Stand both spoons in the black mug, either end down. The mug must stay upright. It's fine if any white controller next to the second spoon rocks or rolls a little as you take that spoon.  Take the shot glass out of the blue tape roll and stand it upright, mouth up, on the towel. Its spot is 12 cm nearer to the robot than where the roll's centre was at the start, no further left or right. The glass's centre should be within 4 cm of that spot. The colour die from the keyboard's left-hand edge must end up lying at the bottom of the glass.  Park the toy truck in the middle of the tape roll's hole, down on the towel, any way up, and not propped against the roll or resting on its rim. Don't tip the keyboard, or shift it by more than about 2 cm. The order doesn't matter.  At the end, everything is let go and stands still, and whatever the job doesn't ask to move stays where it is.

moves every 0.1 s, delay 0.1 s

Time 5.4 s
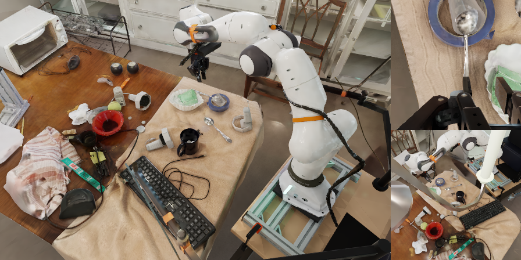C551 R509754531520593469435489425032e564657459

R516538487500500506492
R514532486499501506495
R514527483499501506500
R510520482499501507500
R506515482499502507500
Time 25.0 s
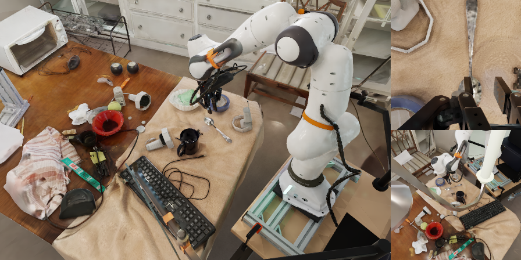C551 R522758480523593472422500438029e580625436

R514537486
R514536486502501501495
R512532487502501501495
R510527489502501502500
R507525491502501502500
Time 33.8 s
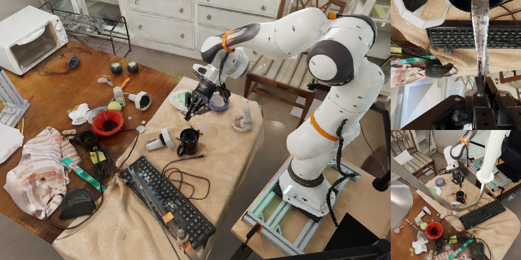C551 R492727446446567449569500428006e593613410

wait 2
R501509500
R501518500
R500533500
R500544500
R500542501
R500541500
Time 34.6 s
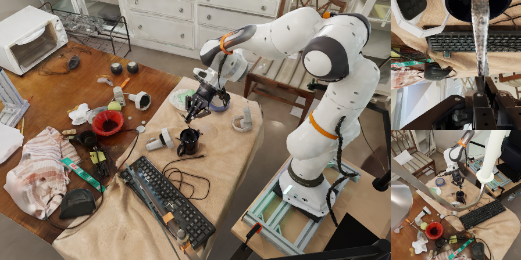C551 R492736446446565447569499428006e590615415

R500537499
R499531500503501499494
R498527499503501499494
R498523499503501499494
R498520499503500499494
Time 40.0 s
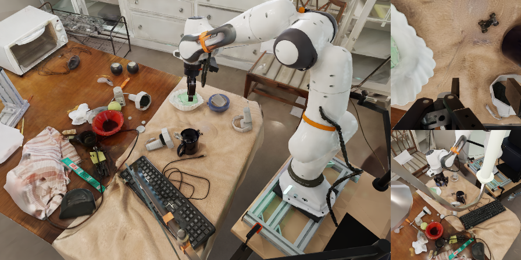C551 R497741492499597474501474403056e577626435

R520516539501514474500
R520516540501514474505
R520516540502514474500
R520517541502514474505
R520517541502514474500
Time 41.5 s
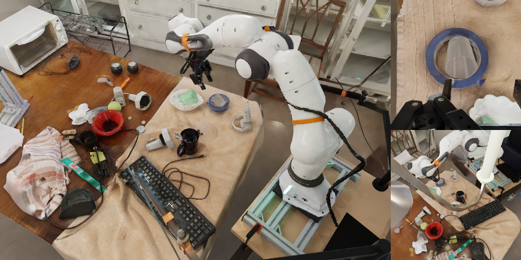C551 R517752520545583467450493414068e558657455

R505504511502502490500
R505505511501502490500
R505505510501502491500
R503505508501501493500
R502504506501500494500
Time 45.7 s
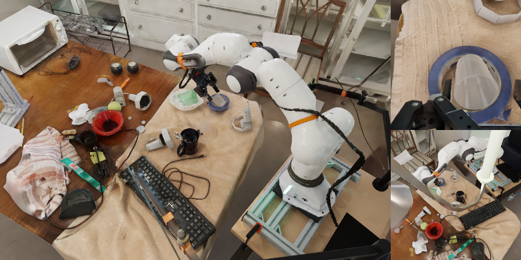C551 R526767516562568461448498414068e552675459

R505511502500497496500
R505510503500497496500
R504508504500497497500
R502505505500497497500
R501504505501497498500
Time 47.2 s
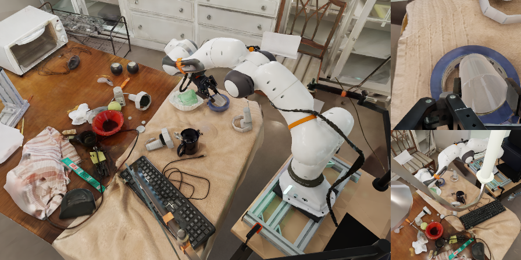C551 R528770516566565463451500413050e551678459

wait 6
R500491500501500503490
R500480500502500505490
R502469498503500507490
R505457494504500509490
R510459488505500513490
R515464483507500517490
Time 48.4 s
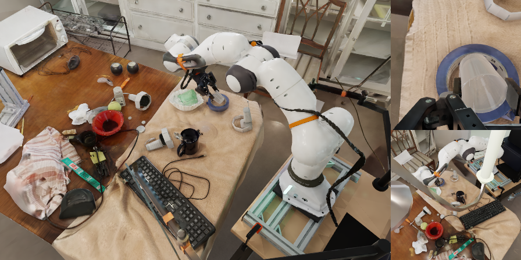C551 R526763520560574470453502412050e555664455

R520473476508499521490
R525480467508499524490
R530488456506499524490
R537498444504499524490
R538508440499500516490
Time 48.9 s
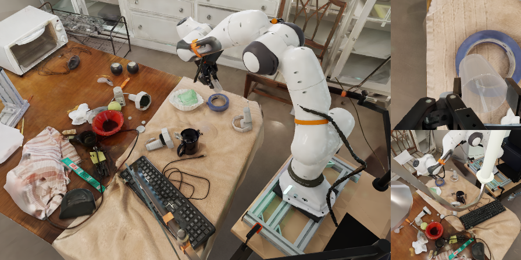C551 R526753524537592487455505411050e566641448

R539514439499500516490
R531512448503499519490
R523503459507499523490
R523495464508499524490
R524492466508499523490
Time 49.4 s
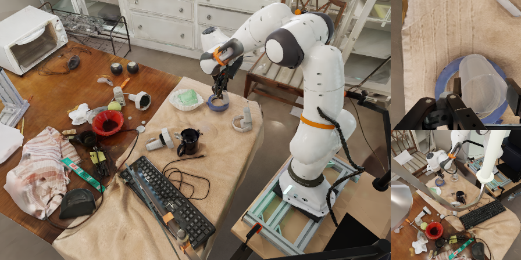C551 R537761510515599494457501410050e580625436

R523493469507499520490
R520495473506499516490
R515495477505499513490
R509495483504500511490
R506494487503500509490
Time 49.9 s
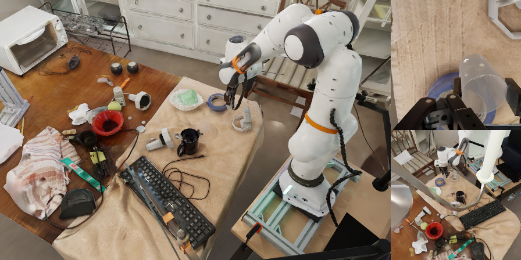C551 R544763503499600501458500409050e588619429

R506494490503500508490
R506494492503500508490
R506495492503500508490
R507495492503500508490
R505494494502500506490
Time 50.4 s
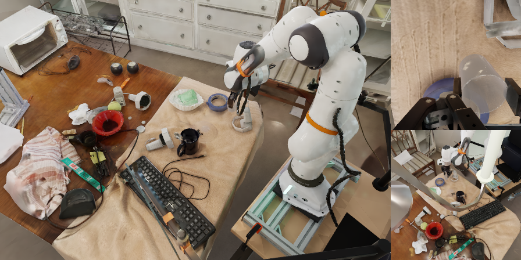C551 R546764501491600504459500409050e590618427

R503492496501501504490
R501491498501501503490
R499490499
R499491499
R499491499
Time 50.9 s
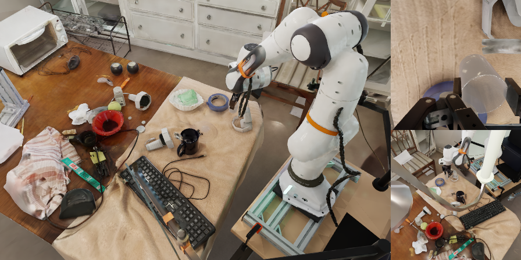C551 R547764500489599505459500409050e591617425

R500493500
R500495500
R500497499
hold
hold
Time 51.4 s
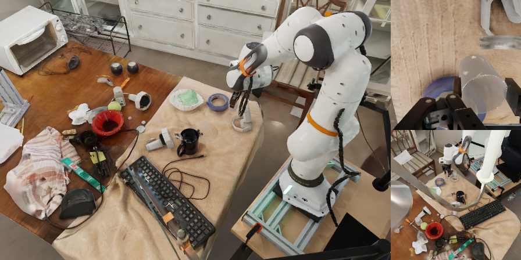C551 R547762500487599506458500409050e593616424

hold
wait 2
R500506500498500500490
R501511500497500501490
R501511500
R501515500497499501490
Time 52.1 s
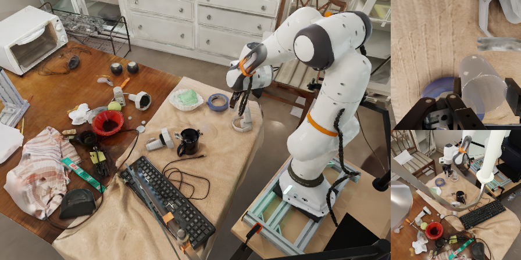C551 R547763499486599505458499409050e592616424

R500515501497499501490
R499516502
R499513504
R498513505498500500490
R497513507
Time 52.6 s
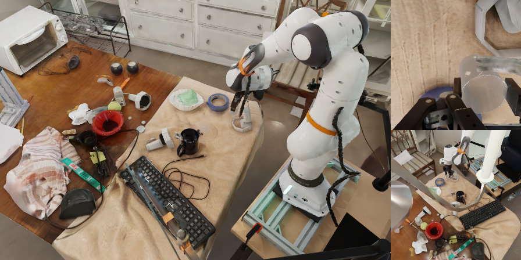C551 R548766497486599502459496409050e591617427

R497513508498500501490
R496512508
R496510509
R496508508
R496506508
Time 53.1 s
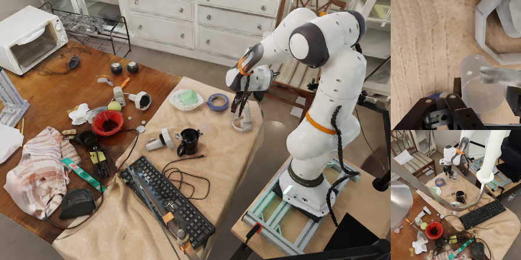C551 R548768497485599500459494409050e591618428

R496505508
R496505508500500501521
R496505507500500500521
R497504505500500500521
R499503503500500500513
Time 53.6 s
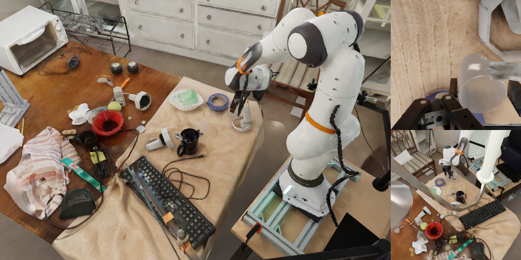C551 R547769499484599500459493409068e590619430

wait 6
R501499498
R501499498
R501499498
R501499498
R501499498
R501499498
R501499498
R501499498
R501499499
hold
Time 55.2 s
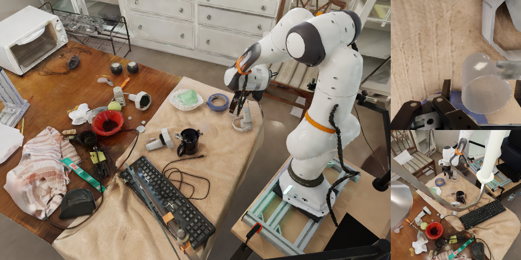C551 R547770499484599500459494409070e590619431

R500498500
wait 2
R499490500
R498481501
R493472499499501499500
R489466495498502498500
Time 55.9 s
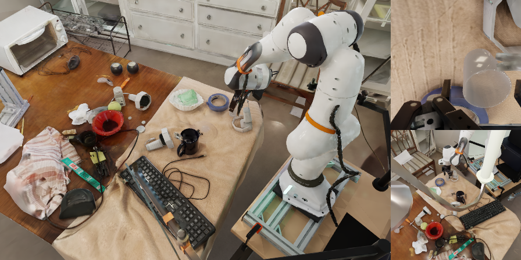C551 R546765500483599502459494409070e591618428

R478472487494507494495
R468481480492512491495
R470491481492512491500
R466498481491514490500
R465502482490515489500
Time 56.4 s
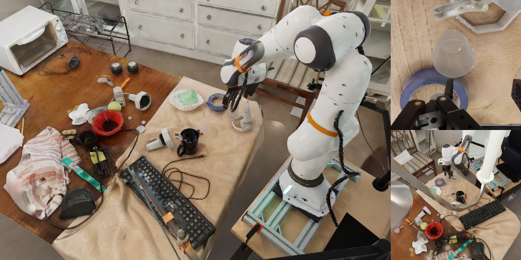C551 R536758492489599496449491415065e591616423

R467503486491515489500
R463505486490515489491
R461508485490516488491
R465509488491515488493
R463509487491515487500
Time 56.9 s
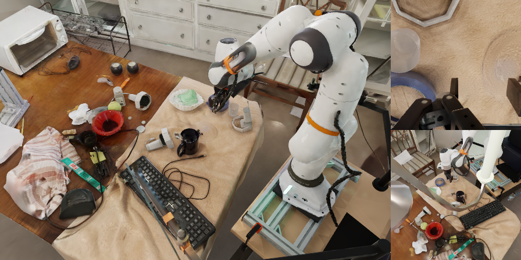C551 R523757484496599486434487426056e586618424

R463509487491515487500
R465509489491514487500
R468509491492513488492
R472509494493512488492
R477509496494511489494
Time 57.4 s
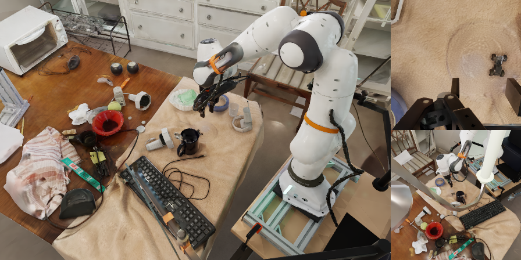C551 R512758478502597477424487436048e580621428

R481508497495509490500
R484508498496508492500
R489507499497506493500
R490507499497506493500
R491506499497506493500
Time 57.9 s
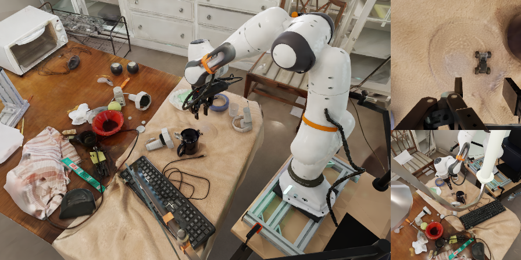C551 R507758476505596473419488442048e576623430

R490506498497506493500
R489506497497506493500
R490506498497505494500
R492506499497504494500
R494506500498504495500
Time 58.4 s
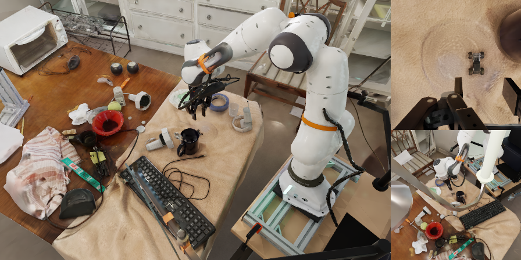C551 R505758474507595471417489445048e575624431

R496506501498504495500
R497506501498503495500
R497506501498503495500
R497506501498503496500
R497506502499502496500
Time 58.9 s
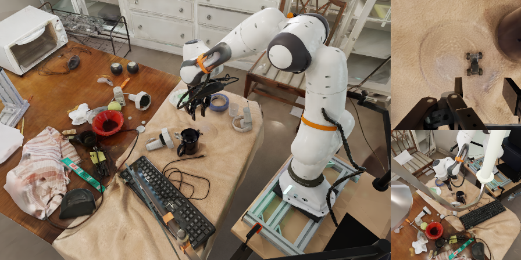C551 R504759474508595470416490446048e574625432

R498505502500501497500
R500503503
R502501503
R504499503
R504498502
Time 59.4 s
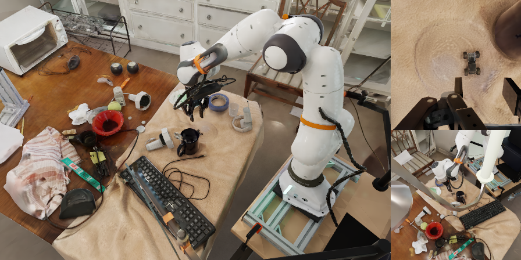C551 R503760475510594469415491448048e572627434

R503498501
R502498500
R502498499
R502498499
R502498499
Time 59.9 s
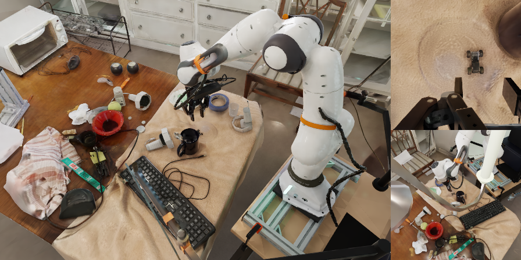C551 R503760475510595469416492447048e572627434

R501498499
R502498499
R502499499
R502499498
R502500498
R502501498
R502501498
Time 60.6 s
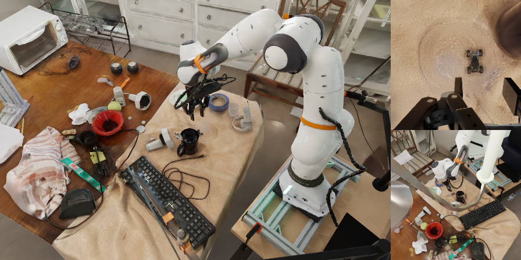C551 R504760475510595469416492447048e572627433

hold
hold
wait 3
R499509498
R500518494502499501500
R501528490504498502492
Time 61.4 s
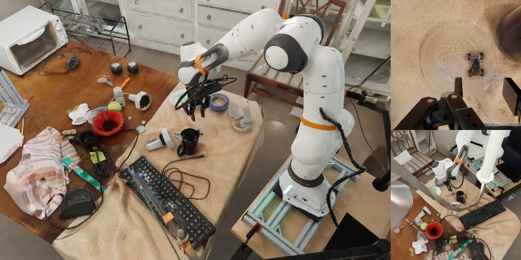C551 R505761474510595470416492447047e572627433

R500534489505497502492
R500533489504497502495
R498530492503498501500
R497527496
R496523498
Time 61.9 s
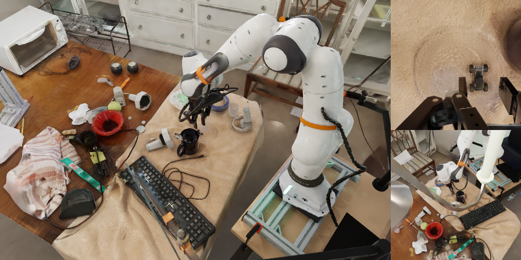C551 R506770469510596473417493444040e570627433

R496521500
R496519500
R496518501
R495515501
R495515501
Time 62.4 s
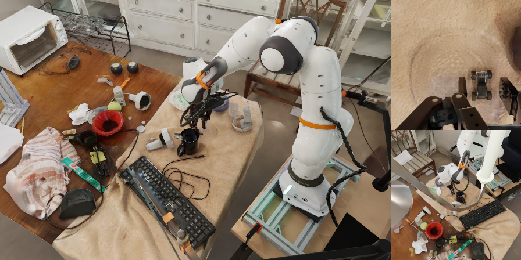C551 R507774468510596474417494444040e569629434

R495515501
R495515501
R495513501
R495511501
R495509502
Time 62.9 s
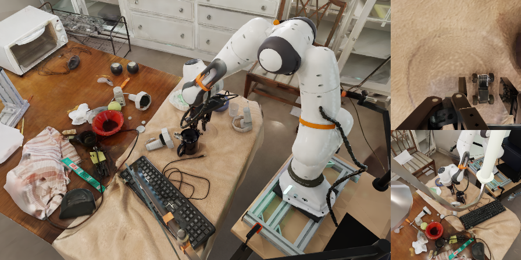C551 R507776468510596474417494444040e568630435

R495508502
R495508502501500501460
R495508502501500501460
R495507502501500501463
R496505501500500501473
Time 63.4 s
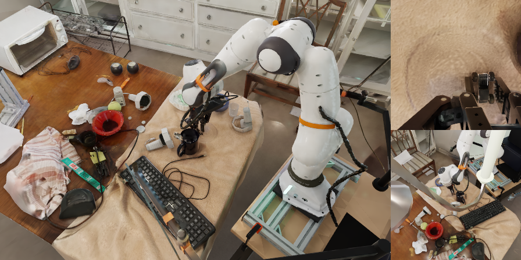C551 R506778468510596474417494444018e568630435

R497503501500500500482
R498501501500500500490
R498500501500500500490
R498500501500500500490
R498500501
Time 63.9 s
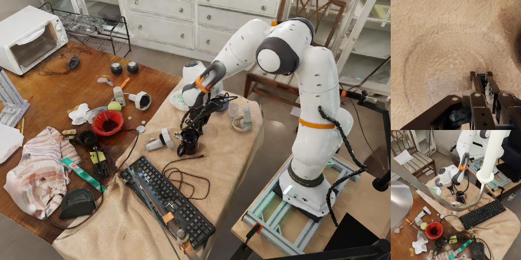C551 R506778468510596475417494444010e567631435

R498500501
hold
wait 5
R501491503500498500490
R502483505500496501490
R504472511501493501490
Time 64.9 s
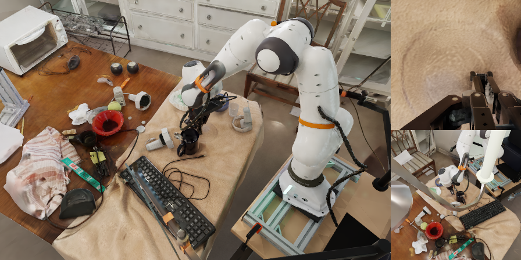C551 R505778469509597476418494444010e568630435

R508462514501491501490
R516460523502488501490
R523463530502486501490
R523472525501488501490
R527481527500489501490
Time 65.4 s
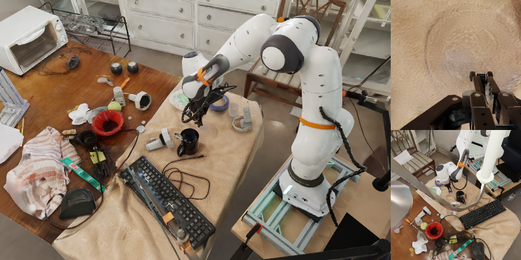C551 R507769479510598481424495435010e571628435

R529487530500488501490
R529489532501488501490
R530489536501487501490
R530489538501487501490
R528490537501487501490
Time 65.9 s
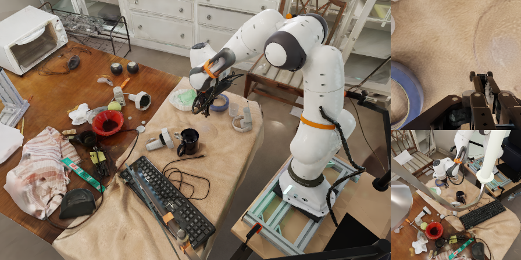C551 R516767492511598485432496427010e575627437

R528490538501487501490
R527492537501487501490
R525493534501487501490
R518495524500490500490
R515496520500491500490
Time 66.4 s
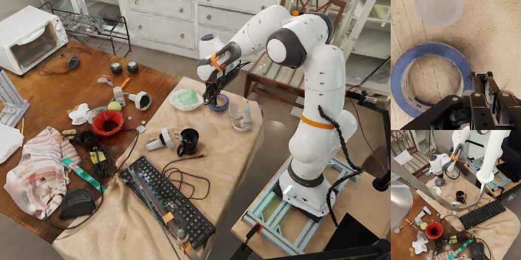C551 R525765506511599489440498420010e577628439

R512496517500492500490
R511496516500492500490
R511496515499493501490
R510496513499493501490
R508497510499494501490
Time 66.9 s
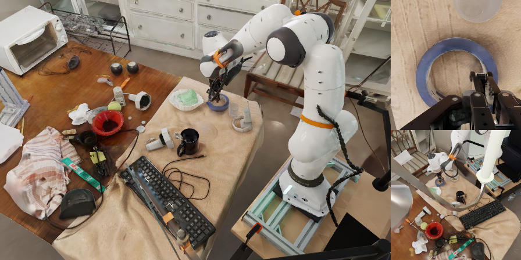C551 R528765511511599491445498417010e578628441

R507497508499494500490
R507497508500495500490
R507496508500495500490
R508496509500495500490
R507496507499495500490
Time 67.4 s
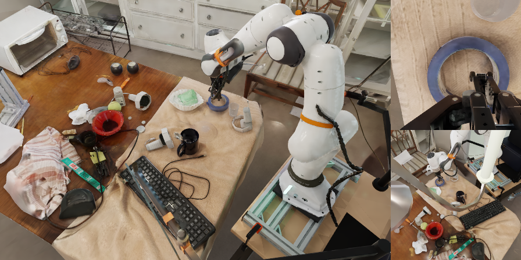C551 R530765514512599492447499415010e579629442

R506497505499495500490
R504497503499496500490
R504497501499496500490
R503497500499496500490
R503496500499496500490
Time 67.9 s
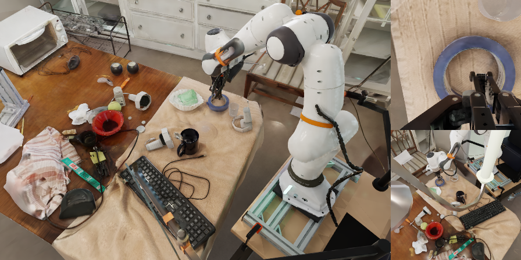C551 R530765515512599492448499414010e579629443

R503496500
R502497499
R501497498
R500497497
R499497497
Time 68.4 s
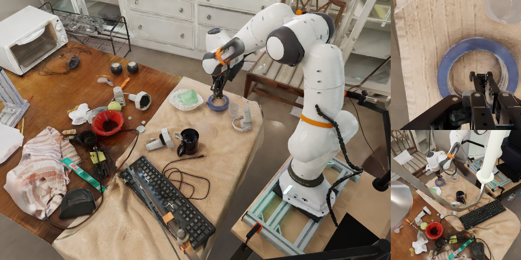C551 R531764516512599492451499413010e579629443

R499498497
R499498498
R500498498
R500498499
hold
